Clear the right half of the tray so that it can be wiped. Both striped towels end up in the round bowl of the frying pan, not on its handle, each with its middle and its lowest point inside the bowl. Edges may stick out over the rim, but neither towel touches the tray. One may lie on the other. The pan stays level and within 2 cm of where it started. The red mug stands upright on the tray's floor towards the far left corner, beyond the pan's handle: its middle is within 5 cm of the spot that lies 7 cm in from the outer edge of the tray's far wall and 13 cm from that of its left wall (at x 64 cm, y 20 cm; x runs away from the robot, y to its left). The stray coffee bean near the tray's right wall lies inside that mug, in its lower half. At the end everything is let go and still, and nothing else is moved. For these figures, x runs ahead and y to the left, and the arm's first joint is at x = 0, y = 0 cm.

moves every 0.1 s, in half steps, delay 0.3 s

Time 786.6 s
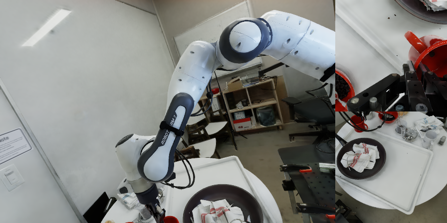C512 R449627372501600496561497421009e550502375

R488552505510502503491
R488542507510502503491
R490530506510502503491
R490524506508502502491
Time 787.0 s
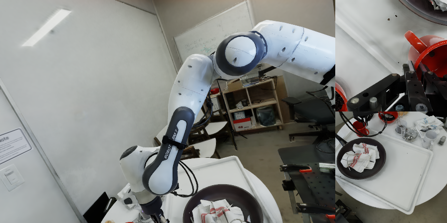C512 R448638372501600496561496421009e547508376

R490522506508502500491
R492520506508502500491
R492518506508502500491
R494518507508502500491
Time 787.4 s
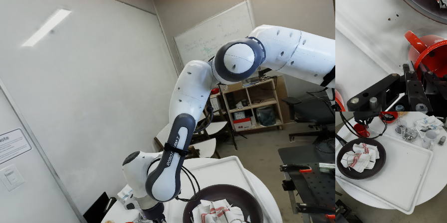C512 R448642372501600496561497421009e546511376

R494516507510502503491
R494514507510502503491
R495514505510502503491
R495512505508502500491
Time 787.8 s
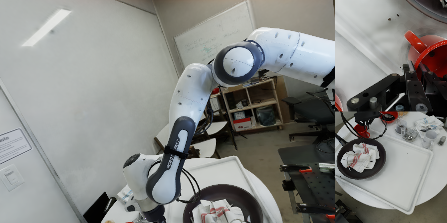C512 R448644372501600496561496421009e545513376

R495512505508502500491
R494510507508502500491
R495508505508502500491
R497506505508500500491
